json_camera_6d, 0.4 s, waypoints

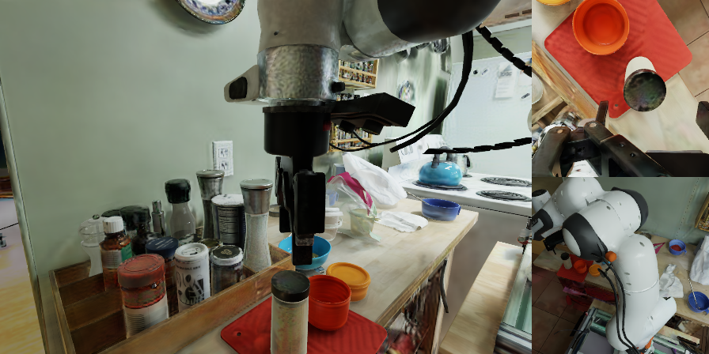R 34 84 319, 0 98 19, 11 19 -98, 81. Camera 303, 1 -98 -19
{"arm": {"position": [0.034, 0.084, 0.319], "rotation": [0.994, -0.019, 0.104, 0.106, 0.193, -0.975], "gripper": 0.081}}

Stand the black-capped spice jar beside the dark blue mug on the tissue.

{"arm": {"position": [0.033, 0.162, 0.335], "rotation": [0.994, -0.016, 0.107, 0.108, 0.192, -0.975], "gripper": 0.080}}
